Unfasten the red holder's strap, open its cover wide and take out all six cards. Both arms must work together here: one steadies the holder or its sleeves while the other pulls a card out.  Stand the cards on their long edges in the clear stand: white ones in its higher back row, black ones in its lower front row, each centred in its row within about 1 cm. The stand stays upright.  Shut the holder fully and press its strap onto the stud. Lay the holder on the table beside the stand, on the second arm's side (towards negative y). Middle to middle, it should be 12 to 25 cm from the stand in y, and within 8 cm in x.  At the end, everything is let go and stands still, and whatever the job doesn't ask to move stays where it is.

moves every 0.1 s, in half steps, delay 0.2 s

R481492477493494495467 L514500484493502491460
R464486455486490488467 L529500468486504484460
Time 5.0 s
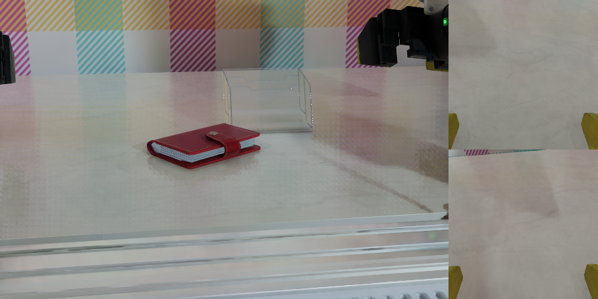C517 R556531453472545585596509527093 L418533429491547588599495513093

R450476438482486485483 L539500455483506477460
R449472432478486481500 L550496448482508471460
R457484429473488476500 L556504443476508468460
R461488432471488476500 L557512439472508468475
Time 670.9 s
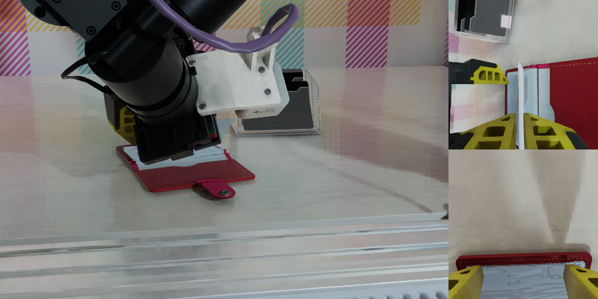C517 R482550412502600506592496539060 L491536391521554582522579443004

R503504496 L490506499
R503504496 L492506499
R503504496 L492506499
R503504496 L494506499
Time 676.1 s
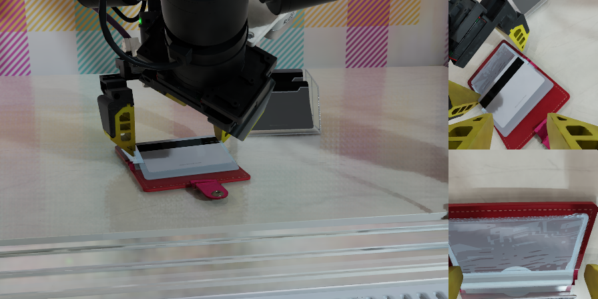C517 R488550402509599496592493539092 L496530379502563577585539465040

R492436499507502511500 L481534479488456488500
R494436503509504511500 L477536479488456488500
R494436503509504511500 L477534479488456488500
R493436505509502511500 L475534478487456490500
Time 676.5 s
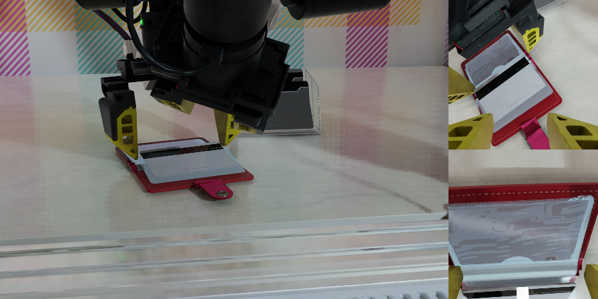C517 R488550400510599495592493540092 L498530378497565576596524484040

R494442503509502509500 L477538477489456490500
R498454502505500507500 L480546473493456493500
R500474500 L478550473494458497500
R500488500 L475548474494462499500
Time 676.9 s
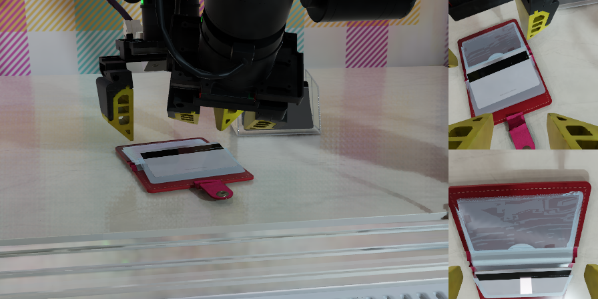C517 R487543400505600498592496538092 L500532376491568573600506506040

R500496502 L473542478494466503500
R497498504 L473536480495470503500
R495498503 L473538478495470505500
R493498505 L471540478495470507500
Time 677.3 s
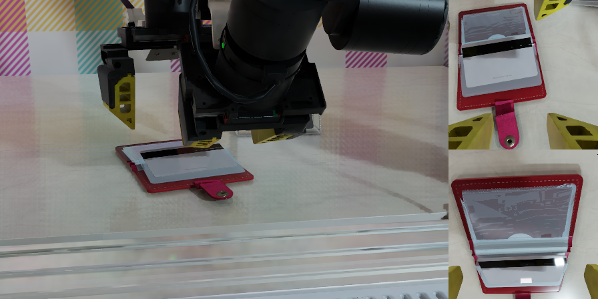C517 R488542400506600497592496538092 L502535374486568572597496523040

R495498503 L468536481492476511500
R495498503 L464532485492484517500
L461526487491492521500
L461526487491496523500
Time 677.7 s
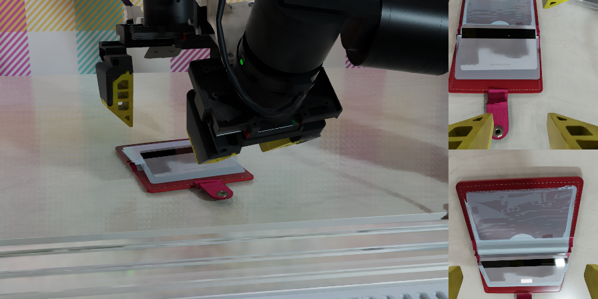C517 R487542400505600498592496538092 L504537372483569571593488534040

L463526489490498525500
L463526489490498525500
L467522489493500523500
L475512492494500517500
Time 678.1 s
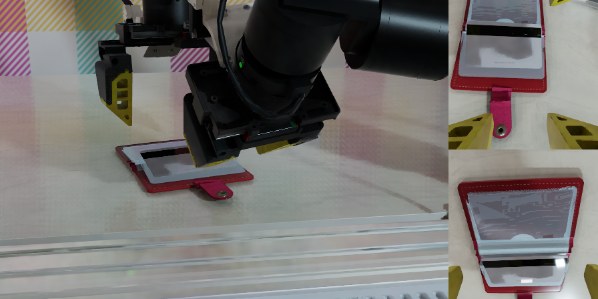C517 R487542400505600498592497538092 L502538372480569569593492536040

L484502496497500510500
L490500499
L496500499
hold
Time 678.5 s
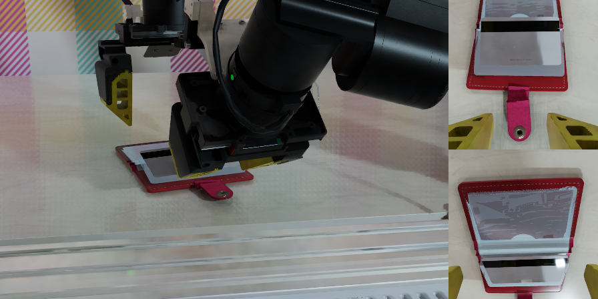C517 R487541400505600498592497538092 L499540371475570567593499536040

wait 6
R502506500 L501510504
R502510498502500500500 L501518508500498500500
R503514496 L501526508
R505518497504498501500 L503530508
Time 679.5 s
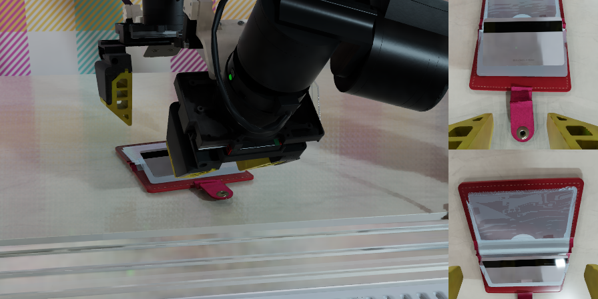C517 R487541400505600498592497538092 L499540371474569567593500536040

R505518497 L505522507
R503516496 L505520509501498494500
R500514498506498503500 L501520510
R502516498506496503500 L499520510
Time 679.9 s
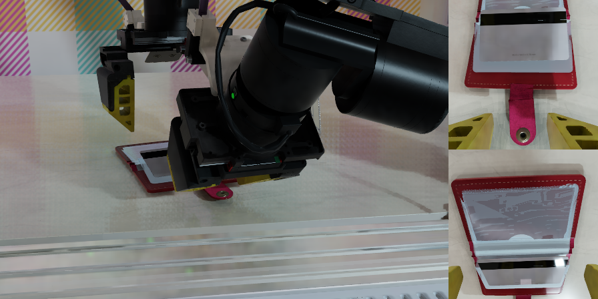C517 R487543399505600498592496539092 L499543371473569567593501536040

R505518497506496503500 L497518510
R500514498506496503500 L497514510500498498460
R498512500507496505500 L497510510500498498460
R498510500507496505500 L495510509500498498482
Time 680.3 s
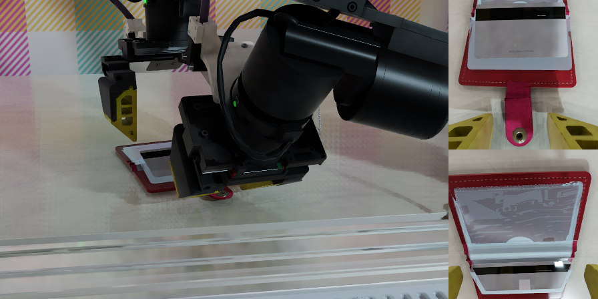C517 R488546399506600498592495539092 L500545371474569567593500536019

R502512498505496505500 L495508509500498498482
R500506500505496505500 L497508508500498498482
R498500502505496505500 L497508508
R497498504505496505500 L497508508
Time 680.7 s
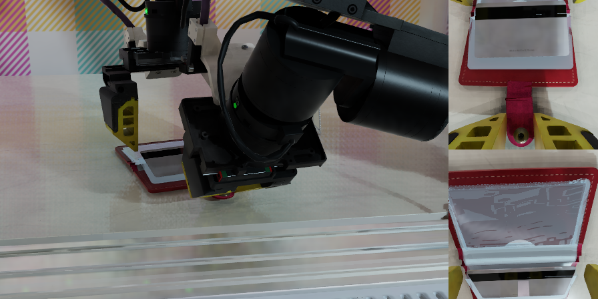C517 R489548398506600499592495540092 L500545371474569567593500536019

R498498502505496505500 L497508508
R498498502505496505500 L497508508
R498496502505496505500 L497508506
R498496502503498505500 L497508506
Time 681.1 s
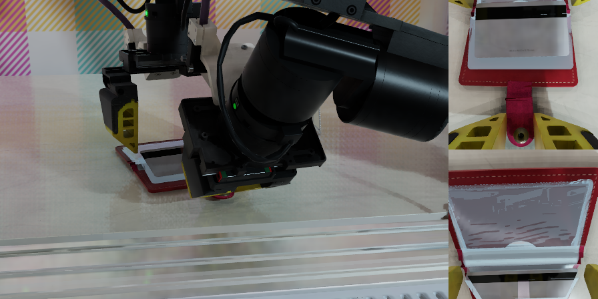C517 R488548398506600500591495540092 L500545371474569567593500536019

R498494502 L497508506
R498496502 L497508506
L497508506
L497508506
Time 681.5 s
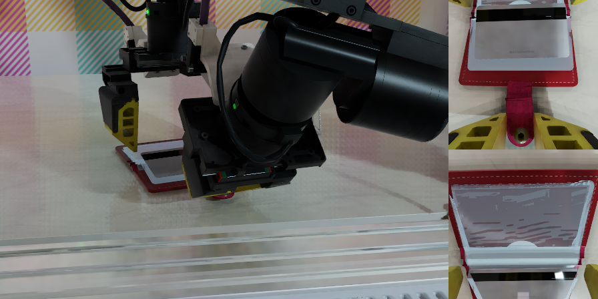C517 R488547398504600501591496541092 L500545371474569567593500536019

L497508506
L497508506
R502506498 L497508506
R504510499 L497508506
R504512499 L497508506
R500512500 L497508506
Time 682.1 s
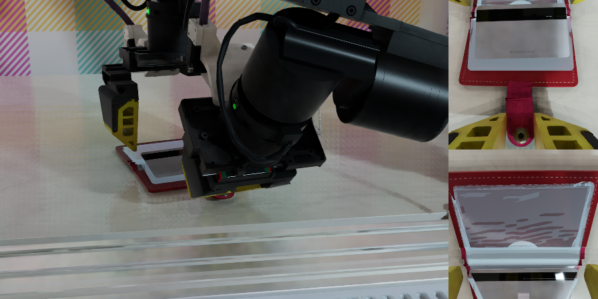C517 R488548398504600501591496541092 L500545371474569567593500536019

R498508502 L497508506
R498508502 L497508506
R500506500500500500488 L497508506
R500506500500500498488 L497508506
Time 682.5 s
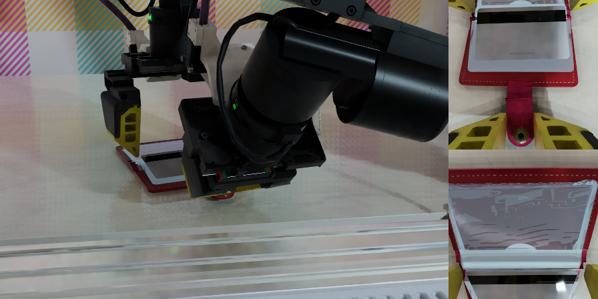C517 R488549398503600501591496541092 L500545371474569567593500536019

R500504500500500498493 L497508506
R500504500 L497508506
R500504500 L497508506
L497508506
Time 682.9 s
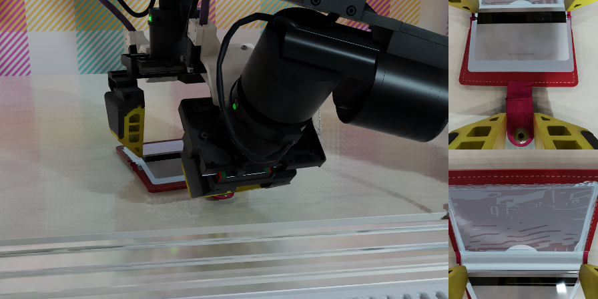C517 R488549398503600502591496542084 L500545371474569568593500536019

R500504500500500498506 L497508506
L497508506
L497508506
L497508506
L497508506
L497508506
L497508506
L497508506
L497508506
L497508506
L497508506
R500504500 L497508506
R502504500 L497508506
L497508506
L497508506
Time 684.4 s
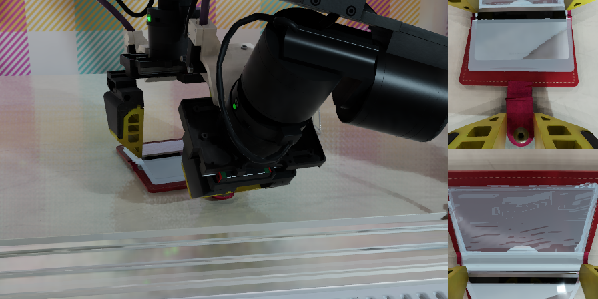C517 R488549398504600502591496542084 L500545371474569568593500536019

L497508506
L497508506
L497508506
L497508506
L497508506
L497508506
L497508506
L497508506
L497508506
L497508506
R500498500 L497508506
R500496502 L497508506
R497492506 L497508506
R497488510 L497508506
R492486511 L497508506
R490484515 L497508506
R489482519 L497508506
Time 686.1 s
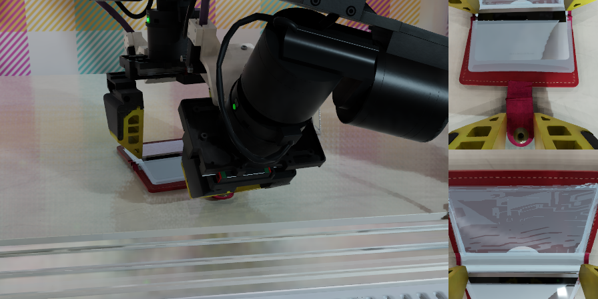C517 R488549398505600502591495542084 L500545371474569568593500536019

R487482522 L497508506
R487484520 L497508504
R489486519 L497508504
R492488515 L498508502
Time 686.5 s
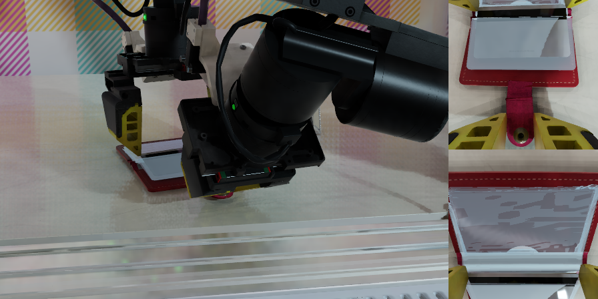C517 R488548399506600501591494542084 L499545372474569568593499537019

R492490513 L498508502
R492490513 L498508502
R492490511 L498508502
R492490511 L498506502
R495492507 L498506502
